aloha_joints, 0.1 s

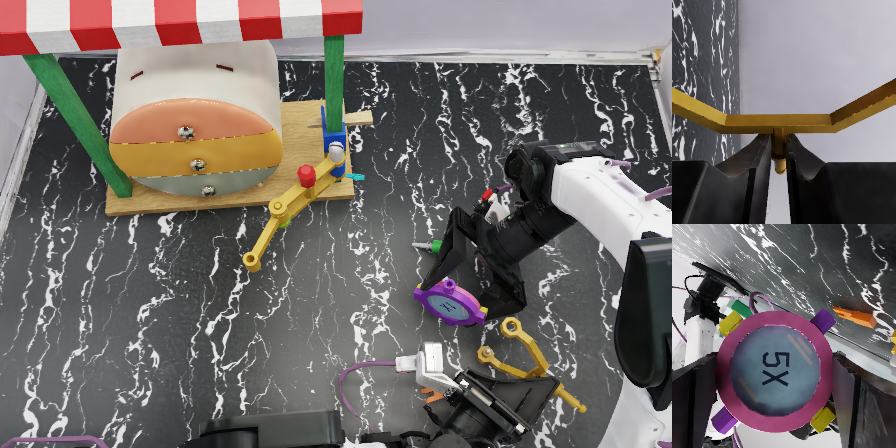R joints 8 116 80 -71 -44 20, 265 -141 91, -30 65 -70, -40 -75 -52, 79. L joints -83 137 66 70 -43 -90, 154 -247 89, 77 -64 1, -1 0 100, 11. Camera -7 10 853, 44 1 -90, 3 -100 0
[-1.447, 2.385, 1.146, 1.229, -0.743, -1.574, 0.12, 0.146, 2.024, 1.394, -1.239, -0.767, 0.357, 0.89]

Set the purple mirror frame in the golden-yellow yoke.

[-1.444, 2.410, 1.144, 1.251, -0.737, -1.576, 0.00, 0.098, 1.972, 1.310, -1.250, -0.748, 0.288, 0.43]
